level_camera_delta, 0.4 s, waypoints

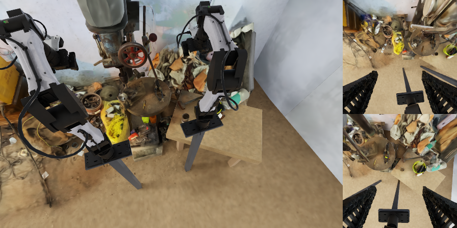R 112 532 694, -14 93 34, 95 3 31, 94. L -432 469 518, -10 91 41, 98 1 20, 90. Camera 1240, 0 84 54, 100 0 0

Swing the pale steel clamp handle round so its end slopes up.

R500549507502503499500 L503511525505523498493
